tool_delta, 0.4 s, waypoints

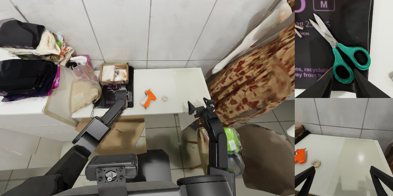R 311 648 311, -23 25 94, 97 0 24, 99. L -137 776 385, -3 95 32, 100 1 8, 35. Camera 816, 2 89 45, 100 -2 0

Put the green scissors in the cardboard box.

R500500500500500500500 L596479440491509520493
